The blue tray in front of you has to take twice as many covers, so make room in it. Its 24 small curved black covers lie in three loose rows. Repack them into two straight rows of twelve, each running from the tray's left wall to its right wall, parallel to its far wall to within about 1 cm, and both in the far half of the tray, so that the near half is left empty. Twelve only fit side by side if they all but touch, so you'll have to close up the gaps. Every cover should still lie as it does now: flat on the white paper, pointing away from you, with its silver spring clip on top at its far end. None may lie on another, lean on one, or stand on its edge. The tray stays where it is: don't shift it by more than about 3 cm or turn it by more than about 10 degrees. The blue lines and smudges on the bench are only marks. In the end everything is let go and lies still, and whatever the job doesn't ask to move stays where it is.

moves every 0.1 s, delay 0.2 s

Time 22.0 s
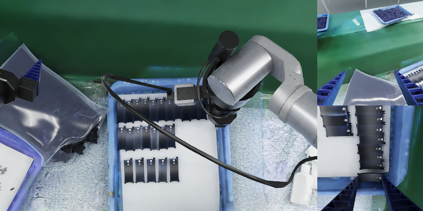C576 R528783324484599500497500600051e573688275 L432724337528555579594500467103e412714226

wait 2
R500505500
R500510500
R501511499
R502509498
R501505498
R500503498
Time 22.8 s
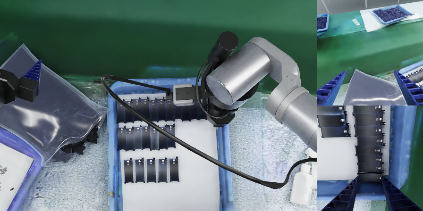C576 R528786324484599500497499600051e571689275 L432724337528555579594500467103e412714226

R501503498499500500514
R501503499500500500505
R501495499
R501488498
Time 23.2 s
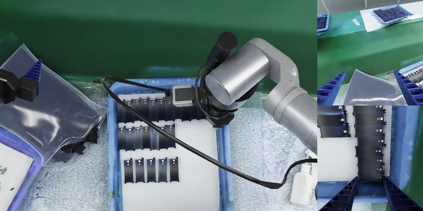C576 R528786324483599500497499600057e572688275 L432724337528555579594500467103e412714226

R496488491
R490491484
R479497465e512499497
R473501450e510504495
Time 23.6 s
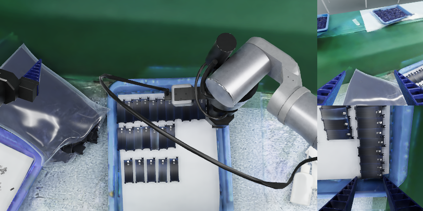C576 R524781319483599501499499600056e575688274 L432724337528555579594500467103e412714226

R466501443
R467501442
R472503450
R477504458
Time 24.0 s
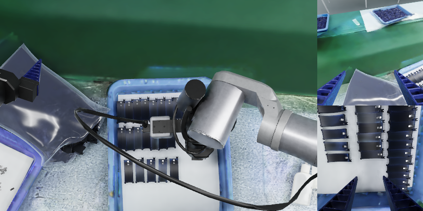C576 R511782298484599501498499600056e576690272 L432724337528555579594500467103e412714226

R487503474
R493503484
R499502494
R500502495
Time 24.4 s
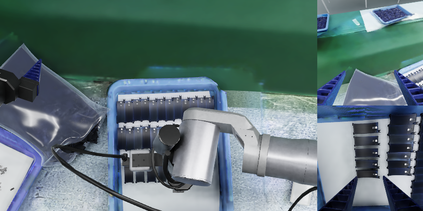C576 R506782290483599501497499600056e574693271 L432724337528555579594500467103e412714226

R501501497
R501501498
R501501498
R502501498
R501501498
hold
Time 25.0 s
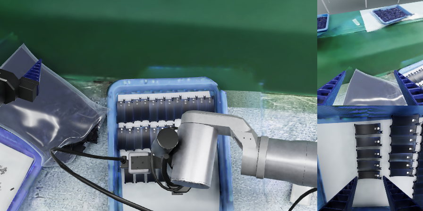C576 R506783289483599500497499600056e574693271 L432724337528555579594500467103e412714226

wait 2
R501506499
R501512499
R501511500
R500507501
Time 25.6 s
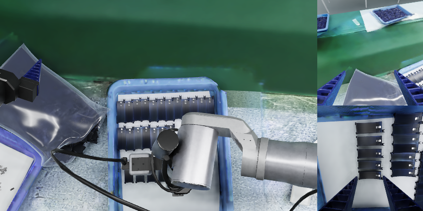C576 R506786288484599500497499600056e574694270 L432724337528555579594500467103e412714226

R500503501500500500488
R499501500499500500488
R499500501500500500493
R500500501500500500494
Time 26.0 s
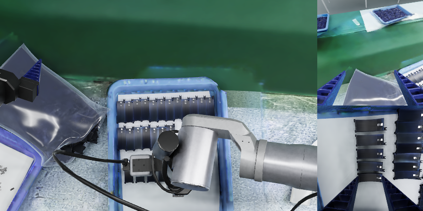C576 R506787288484599500497500600051e573695270 L432724337528555579594500467103e412714226

R500493501500500500494
R500487500500500500504
R501486514
R504489525
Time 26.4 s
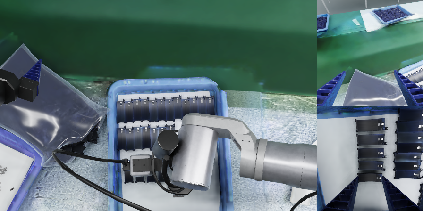C576 R506784288484599499497501600051e573693271 L432724337528555579594500467103e412714226

R509495540
R510500547
R507501537
R504501523
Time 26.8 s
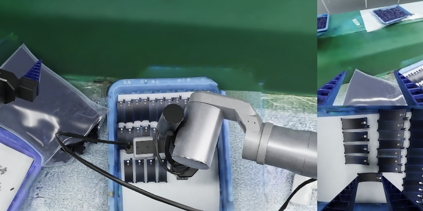C576 R510783303484599499496500600051e572691273 L432724337528555579594500467103e412714226

R500500510
R500499505
R498499502
R499499502
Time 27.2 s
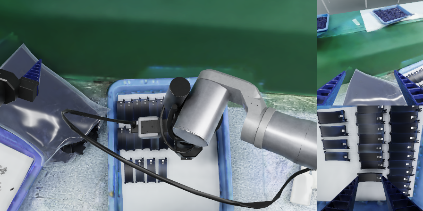C576 R511783306484599499497500600051e570690274 L432724337528555579594500467103e412714226

R499499502
R499499502
R499499502
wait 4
R500505500
R501510500
R502511498
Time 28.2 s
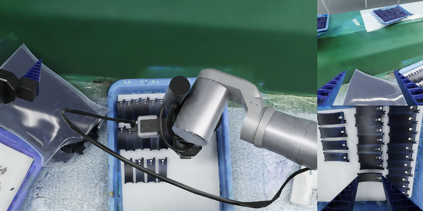C576 R510784307484599500497500600051e570690274 L432724337528555579594500467103e412714226

R501509498
R499505499
R499503498
R500502498500500500514
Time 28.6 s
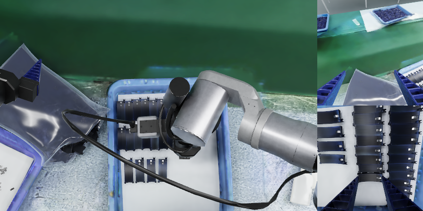C576 R510786307484599500497500600051e569691274 L432724337528555579594500467103e412714226

R501502499500500500505
R501495499
R501488499
R494487488500501500500
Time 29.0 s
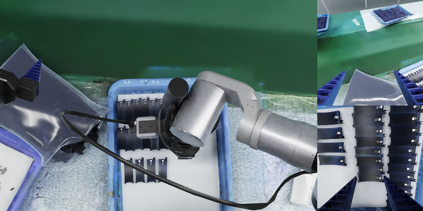C576 R509786307484599500497500600056e569691274 L432724337528555579594500467103e412714226

R488491476
R481498461499500500500
R479503453499501500500
R482504462
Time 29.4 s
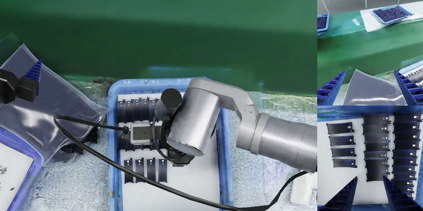C576 R504782297483599501500499600056e569692273 L432724337528555579594500467103e412714226

R490503476
R498502490
R500501494
R502501498
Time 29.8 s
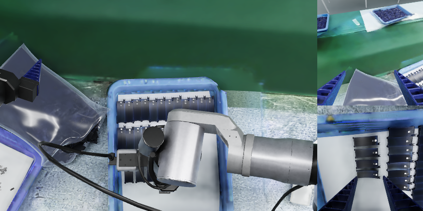C576 R499782289483599500500500600056e569694272 L432724337528555579594500467103e412714226

R502501498
R502501498
R502501498
hold
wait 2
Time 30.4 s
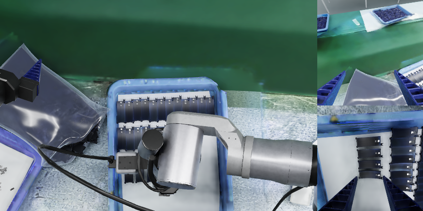C576 R500783288483599500500500600056e568694271 L432724337528555579594500467103e412714226

hold
R500506500500501500500
R500512500
R500511499
R500507500
R499504501500500500488
R498502500500500500488
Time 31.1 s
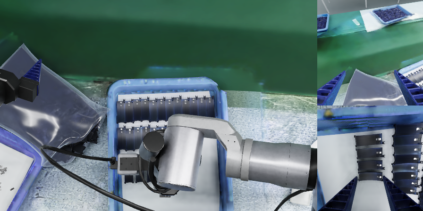C576 R500787288484599500501500600053e568696271 L432724337528555579594500467103e412714226

R498500500500500500493
R499500500500500500494
R500493500500500500494
R500487501500500500504
